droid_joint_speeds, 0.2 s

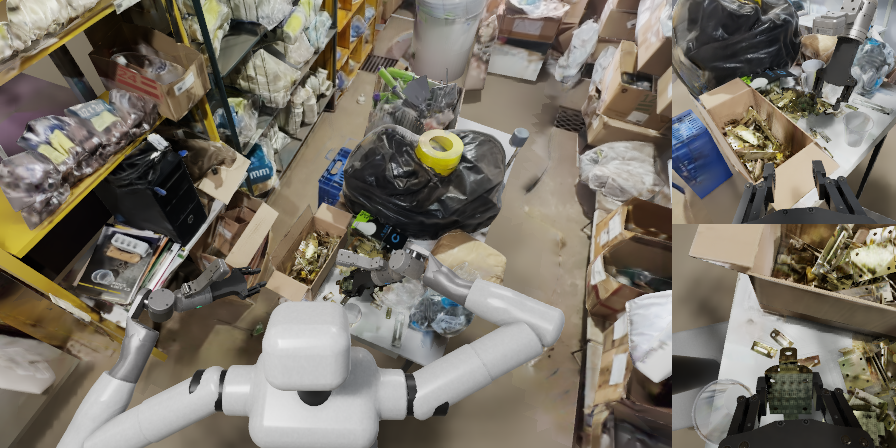R joints 122 61 -125 -122 73 35 29, 343 -74 120, 12 58 -81, 99 -16 3, 40. L joints 66 62 -74 -137 -72 24 -45, 305 177 240, 47 -83 -31, -88 -48 -4, 36. Camera -138 -31 1199, 55 0 -84, 2 -100 2

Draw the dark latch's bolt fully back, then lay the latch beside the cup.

[0.04, -0.01, -0.03, 0.17, -0.30, -0.37, 0.63, 1.00, 0.00, 0.00, 0.00, 0.00, 0.00, 0.00, 0.00, 0.50]
